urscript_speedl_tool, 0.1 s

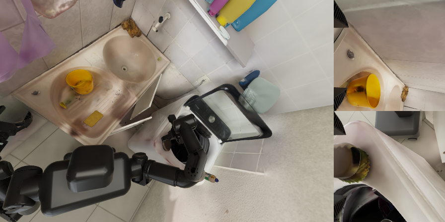R 509 922 32, 8 95 -31, 98 -1 22, 94. L -341 944 186, 17 25 95, 98 -4 -17, 94. Camera 1044, 46 85 24, 88 -48 0

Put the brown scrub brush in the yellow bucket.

speedl(in_tool([0.010, -0.009, 0.038, -0.06, 0.04, -0.06]), a=5) # right
rq_move(0) # right
speedl(in_tool([0.000, 0.000, 0.000, 0.00, 0.00, 0.00]), a=5) # left
rq_move(0) # left
